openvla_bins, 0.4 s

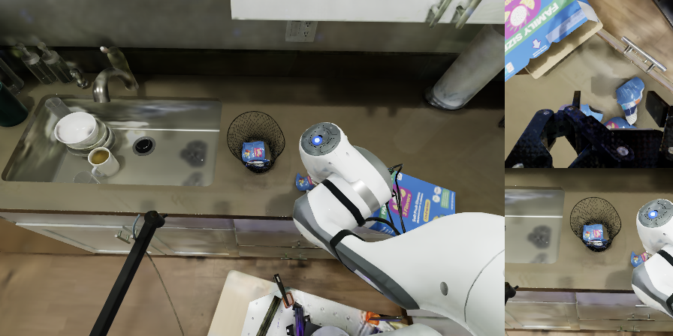R 234 73 754, 35 36 86, -78 63 5, 76. Camera 813, 0 -47 -88

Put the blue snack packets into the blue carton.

124 117 128 117 100 132 220
